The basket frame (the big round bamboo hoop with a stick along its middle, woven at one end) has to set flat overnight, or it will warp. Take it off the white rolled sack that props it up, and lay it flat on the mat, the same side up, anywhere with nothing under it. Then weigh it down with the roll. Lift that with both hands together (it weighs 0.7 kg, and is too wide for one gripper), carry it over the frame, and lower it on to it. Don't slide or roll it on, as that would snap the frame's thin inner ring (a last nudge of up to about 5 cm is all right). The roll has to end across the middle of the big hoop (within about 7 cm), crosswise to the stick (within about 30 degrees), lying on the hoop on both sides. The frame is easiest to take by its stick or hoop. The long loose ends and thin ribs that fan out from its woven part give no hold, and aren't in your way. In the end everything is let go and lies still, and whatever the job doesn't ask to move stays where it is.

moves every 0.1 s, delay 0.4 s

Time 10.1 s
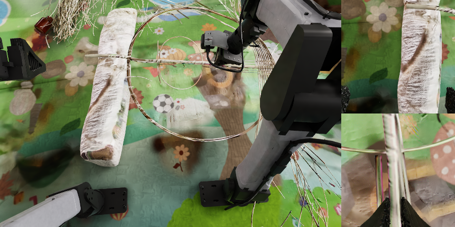C569 R541622343471595509511494599013 L424569301497588547600500507094

R542498493496504497490
R544500493495504497490
R544502492495504497490
R542504491495505497490
R536515490494505497490
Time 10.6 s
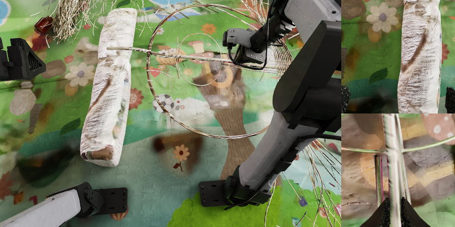C569 R558622345472595512518493598013 L424569301497588547600500507094

R528522491495505497490
R521525493495503497490
R513526495497502497490
R508527495497502497490
R504527494497502498490
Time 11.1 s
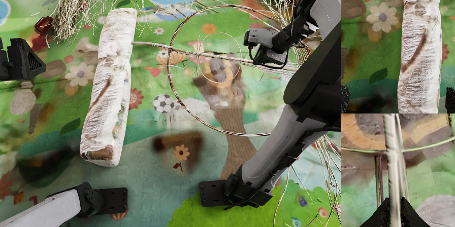C569 R575624345477596512527494596013 L424569301497588547600500507094

R504523495498502498490
R504519496498502498490
R503516496498502499490
R503515496498502499490
R502516495497502499490
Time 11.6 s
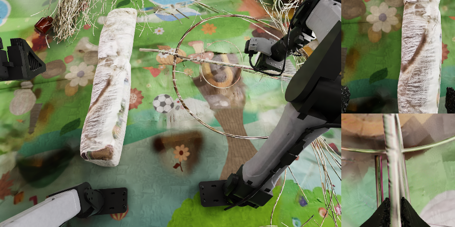C569 R579633344479597511529495596013 L424569301497588547600500507094

R501516493497502500490
R501515493497502500490
R501512493497501500490
R501509494497501500490
R501507494497501500490
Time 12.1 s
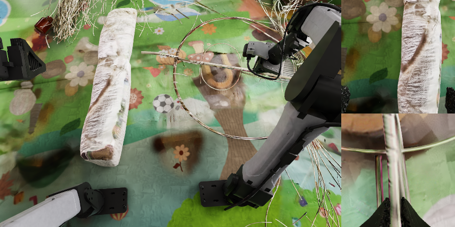C569 R579637345480597512530494595013 L424569301497588547600500507094

R501506493497501500490
R501505493497501500490
R501505493497501500490
R501505493497501500490
R501504494497501500490
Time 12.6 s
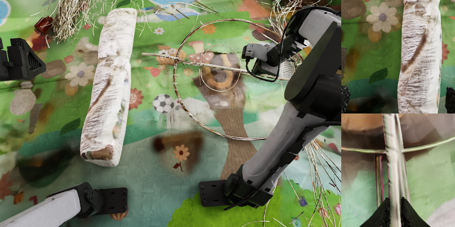C569 R579639345480597512530494595013 L424569301497588547600500507094

R501503495
R500501497
R500501497
R499501497
R499501497
R499501497
R499501498
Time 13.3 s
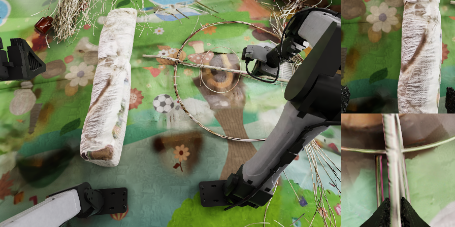C569 R580640344481598511530495595013 L424569301497588547600500507094

R499501498
R499500498
R499500498
R499500498
R499501498
R499500498
R499500498
R499500498
R499500498
R499500498
R499500498499500500528
R499500498499500500528
R499500499500500500521
R501500503
R501500504
R501499504
R501486504 L499506504500500497500
R501473504 L499511509501500494500
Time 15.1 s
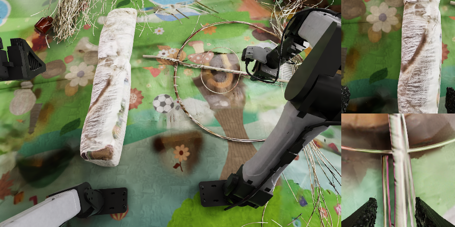C569 R579640342480598508531498595039 L424569301497588547600500507094

R496459504501504503500 L499517514501501490500
R492446505500508506500 L499520519502501488500
R489447504500510508500 L501518520503502488500
R474455500498513512505 L502517521504502488500
R460463496497515515505 L502516521505503487500
R457467497498514515500 L502514520505502488500
R450468501500514515508 L502515521505503488500
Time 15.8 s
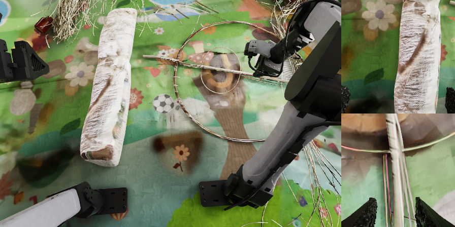C569 R579633343479598508535500594039 L423574303502589545599493509094

R444470501501514516508 L503516521505503487500
R446473501501514515500 L502515520505503488500
R447474504502515515508 L502516520504502487500
R447475507503516515508 L502515520505502487500
R452475510505515514500 L503514519505502487500
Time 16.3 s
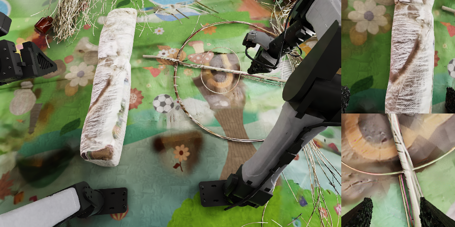C569 R570627341468595505550513585049 L422581308513587547598480509094

R450474512506515514508 L502516518504502487500
R449474514506516515508 L502516519504502486500
R452474513506515514500 L502515518504502486500
R450474514506516515508 L503516518504502486500
R449474514506516515508 L503516518505501485500
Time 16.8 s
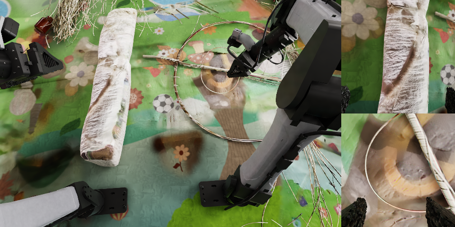C569 R552626337456590503562528573061 L422588314524584549595468508094

R452474515507515515500 L503514517504501486500
R450472516507515516508 L502515517504501485500
R449472516508516516508 L502515518504501485500
R452471516508515516500 L503514516504501485500
R450470516508515516508 L503516516503501485500
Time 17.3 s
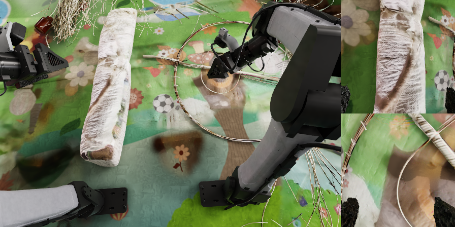C569 R536625336446584507571540558074 L421595320535579550590457507094

R449469518508516517508 L503516517504501484500
R452469518508515517500 L503515515503500485500
R450467518508515518505 L503516515503500484500
R449466519509515518505 L502515515503500484500
R452465518509514517500 L502514515503501485500
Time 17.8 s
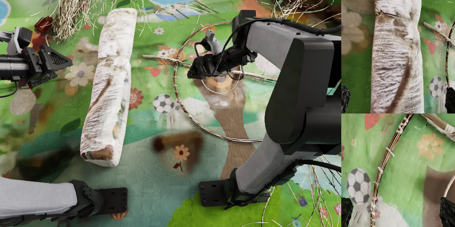C569 R520625335439578514576551540087 L420601325544573552584446505094

R449463518510514518500 L503515514503501484500
R449462519510515518500 L503515514504501484500
R453463518510514517500 L503512513504500485500
R453462520510516517500 L503514512504500484500
R452462521511518517500 L505517511503500483500
